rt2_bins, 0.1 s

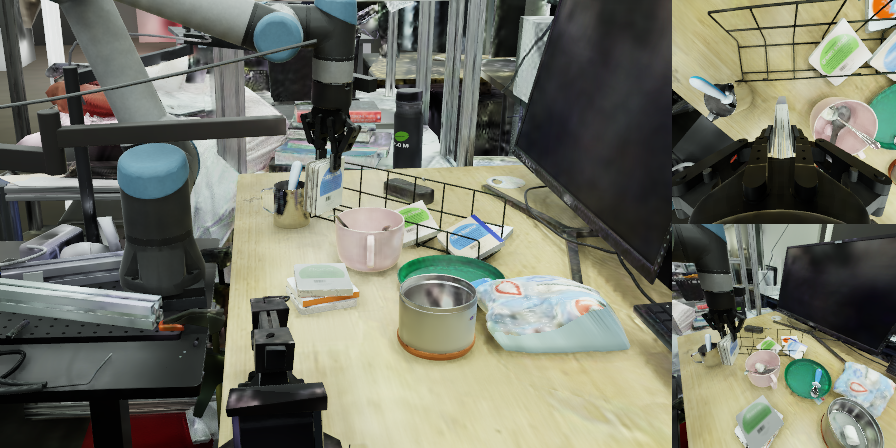R 324 88 171, -5 3 -100, 60 -80 -6, 24. Camera 27 -1256 586, 21 91 -37, 97 -23 0

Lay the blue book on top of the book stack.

0 127 121 133 130 132 132 255
